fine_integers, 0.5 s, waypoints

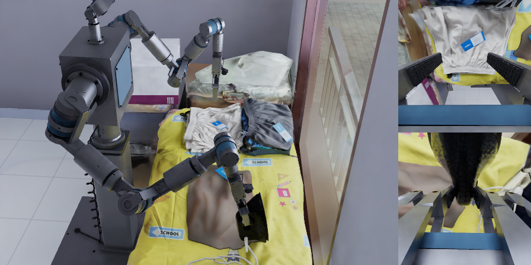R 576 -344 133, 24 8 -97, 29 -96 -1, 35. L 410 403 186, -2 -1 -100, 2 -100 1, 93. Camera 548 -1557 1318, -9 82 -56, 99 11 0
57599,-34368,13346,-30363,-4554,-3864,3506,40987,40300,18640,31290,330,-278,9268

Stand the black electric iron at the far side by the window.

65077,-28937,13626,-30503,-3924,-3895,0,40980,40312,18634,31276,315,-253,9268
